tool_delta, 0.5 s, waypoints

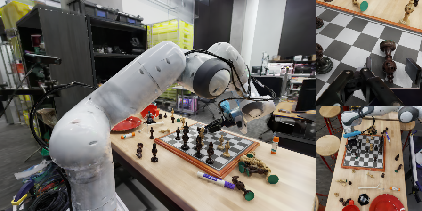R 264 359 819, -75 54 37, 44 0 90, 52. Camera 399, 0 26 97, 100 0 0

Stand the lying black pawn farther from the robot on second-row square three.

R499501501500500500501
